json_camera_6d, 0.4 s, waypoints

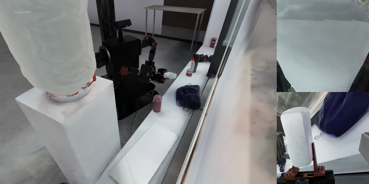R 164 -125 1262, 95 25 19, -26 96 4, 70. L 276 -146 1354, 48 10 -87, -24 97 -2, 38. Camera 1239, 0 -80 -60
{"right": {"position": [0.164, -0.125, 1.262], "rotation": [0.177, 0.091, -0.980, -0.264, 0.964, 0.042], "gripper": 0.070}, "left": {"position": [0.276, -0.146, 1.354], "rotation": [-0.845, -0.221, -0.487, -0.241, 0.970, -0.021], "gripper": 0.038}}

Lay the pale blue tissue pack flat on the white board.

{"right": {"position": [0.193, -0.170, 1.295], "rotation": [0.222, 0.036, -0.974, -0.242, 0.970, -0.019], "gripper": 0.070}, "left": {"position": [0.276, -0.146, 1.354], "rotation": [-0.845, -0.221, -0.487, -0.241, 0.970, -0.021], "gripper": 0.034}}
